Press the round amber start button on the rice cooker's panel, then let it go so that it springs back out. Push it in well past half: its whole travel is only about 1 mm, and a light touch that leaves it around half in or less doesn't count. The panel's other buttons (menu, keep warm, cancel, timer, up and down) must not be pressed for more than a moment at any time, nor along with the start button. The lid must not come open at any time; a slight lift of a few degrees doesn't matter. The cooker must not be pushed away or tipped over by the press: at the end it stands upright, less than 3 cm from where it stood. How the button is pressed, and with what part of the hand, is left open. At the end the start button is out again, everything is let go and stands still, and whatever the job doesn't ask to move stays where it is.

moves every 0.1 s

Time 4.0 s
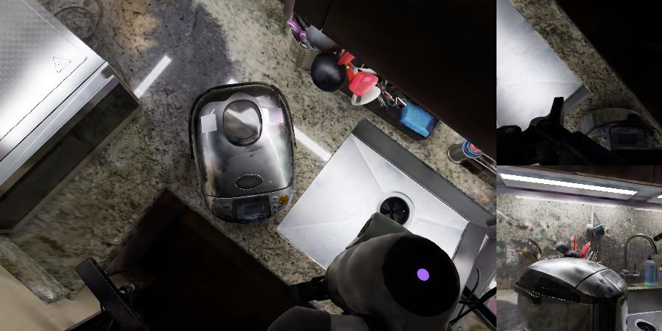C582 R536685224495599484402492482083e528614115

R497510511504496501460
R493521522508492502460
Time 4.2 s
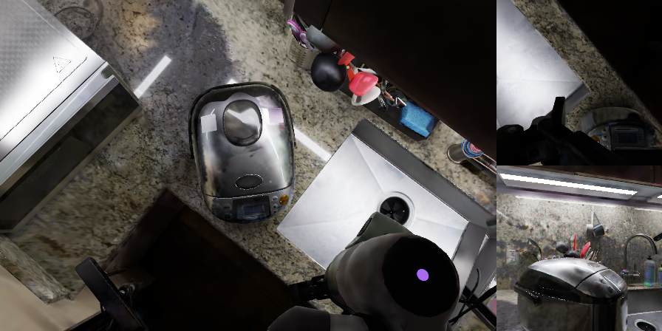C582 R536685225495599486402492481076e528614116

R490529529510489503460
R487534533511487504460
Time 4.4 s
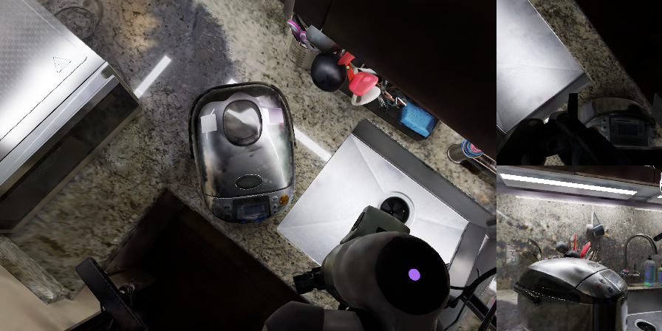C582 R536690230495599491403493475056e528614116

R485535535512486505460
R485533535513486505460
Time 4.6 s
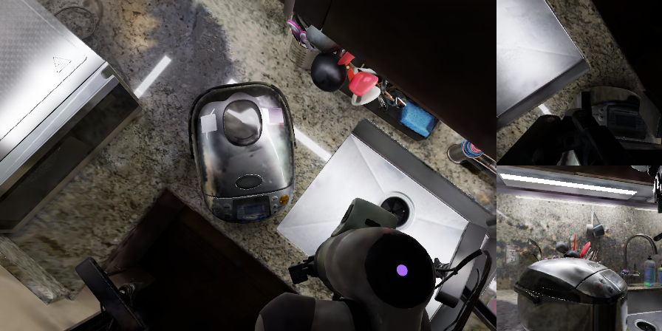C582 R534694234494600495405493470042e528614118

R486533535513486506460
R486532534513486506467
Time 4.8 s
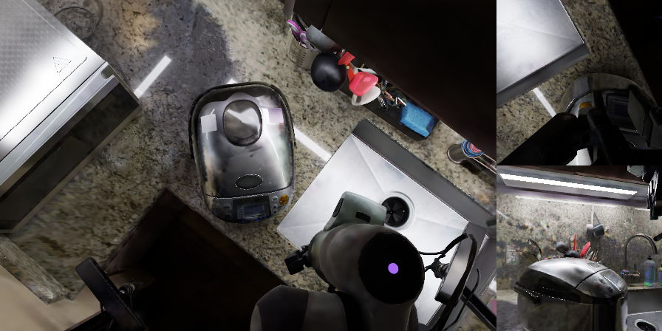C582 R532700240491600502408493461019e527614120

R487532534513487505476
R488532535513487505486
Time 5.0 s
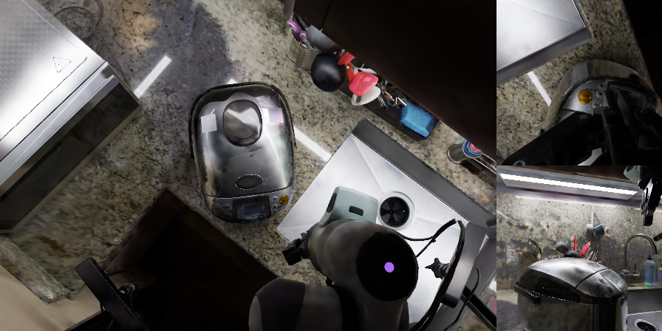C582 R530705245489599508411494455002e527614122

R487532535513486505495
R488530534512487505500
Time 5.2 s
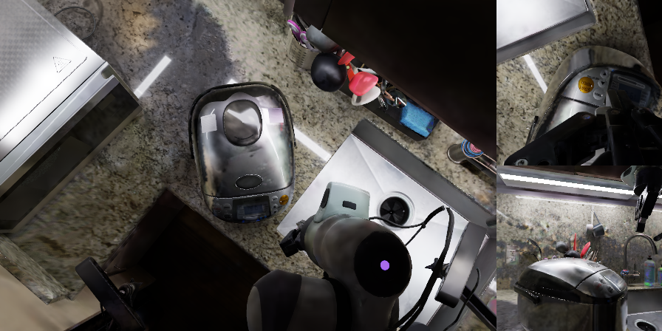C582 R529708249487598512413494450000e527615124

R492522526509490503500
R493518523508492503500
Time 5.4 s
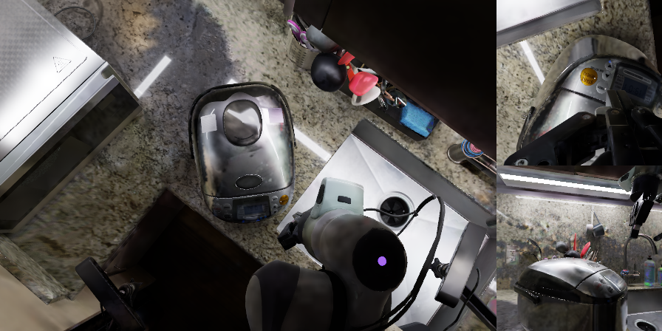C582 R527714254484597516417496445000e526615128

R493515520508492502500
R493513519508493503500
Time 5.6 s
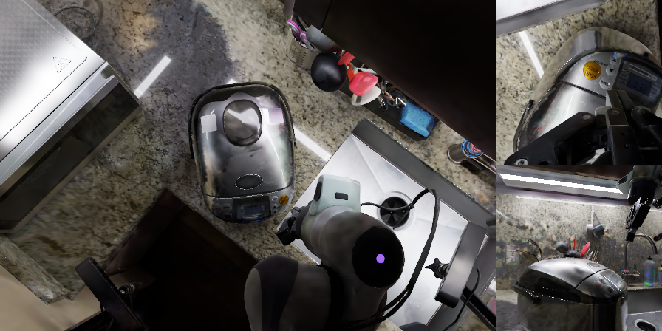C582 R526716256482597519419497442000e525616130

R494512516507494502500
R496510514506495502500
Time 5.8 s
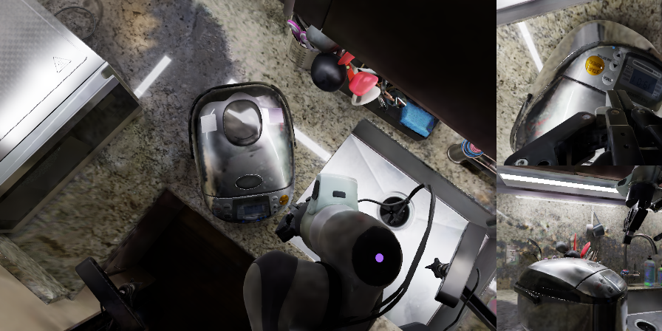C582 R526718258481596521420498440000e525616132

R496508513505495501500
R497507512504496501500
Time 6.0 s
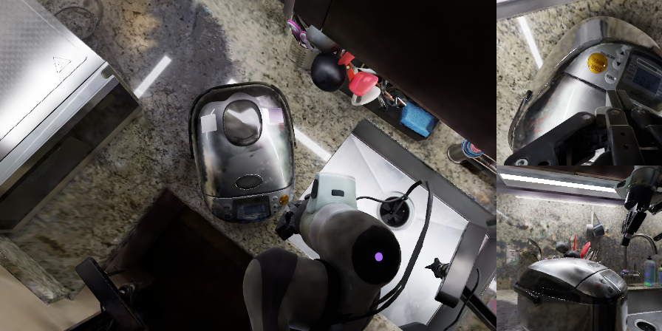C582 R525719259480595522422498438000e525617133

R496506511504496501500
R496506512504496502500
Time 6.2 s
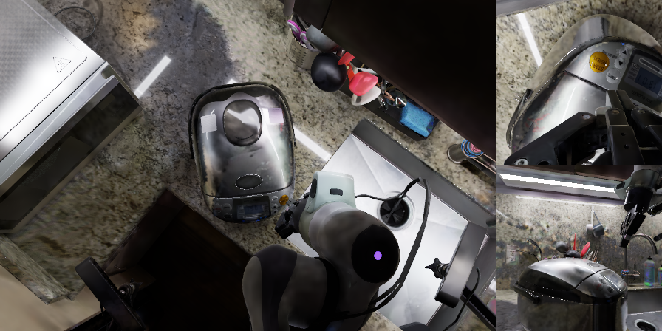C582 R525720260480595523422499437000e525617134

R497505512504497502500
R498503510504498501500
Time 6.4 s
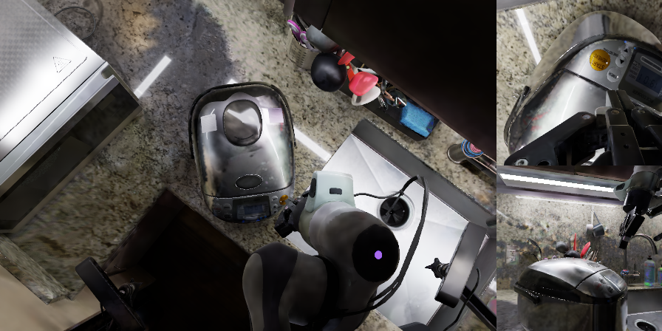C582 R524721261479595524423499436000e524617135

R499501508503498501500
R499499507
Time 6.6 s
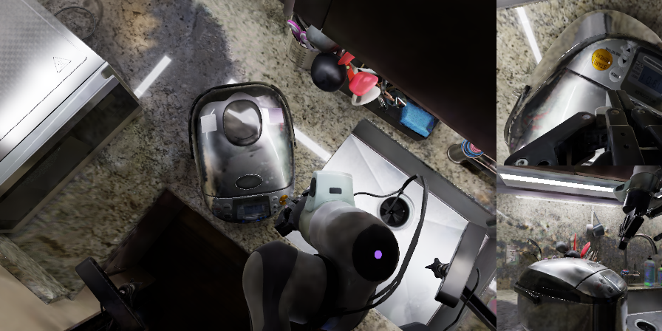C582 R524722261478595524424499435000e524617135

R498498506
R499498506
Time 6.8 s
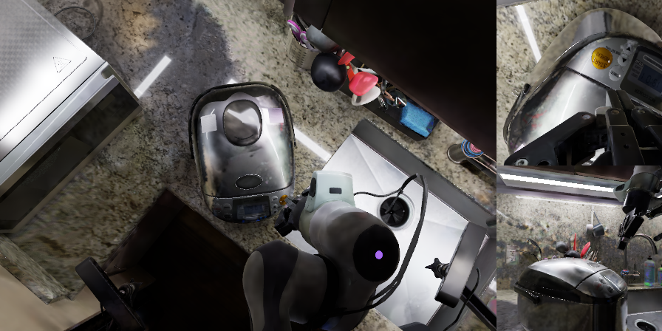C582 R524722262478594525424499435000e524617136

R499499505
R500499504
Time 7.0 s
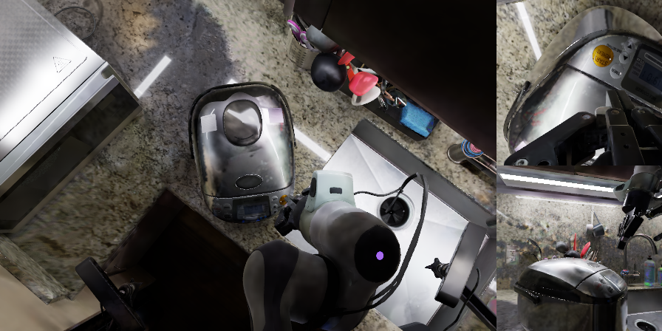C582 R524721262477594525424500435000e524617136

R500500503
R500500502
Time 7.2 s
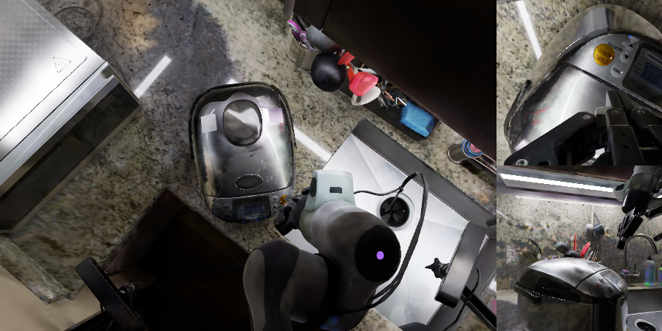C582 R524721263477594526424500435000e524617136

hold
hold
